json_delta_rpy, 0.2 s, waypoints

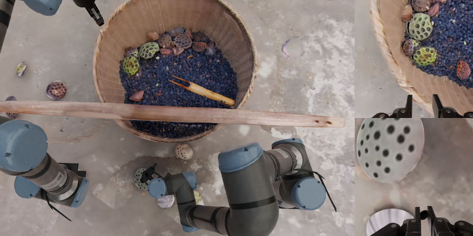R -5 39 69, 0 0 -100, 80 -59 0, 13. L 602 271 559, 3 -1 -100, -81 -58 -2, 30. Camera 61 -68 1307, 23 4 -97, 4 -100 -3

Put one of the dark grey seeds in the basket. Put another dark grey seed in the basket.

{"right": {"position": {"x": 0.0, "y": -0.1, "z": -0.1}, "grip": 0.00}, "left": {"position": {"x": -1.0, "y": 2.0, "z": 2.2}, "rotation": {"roll": -0.2, "pitch": 0.0, "yaw": 0.0}, "grip": 0.35}}
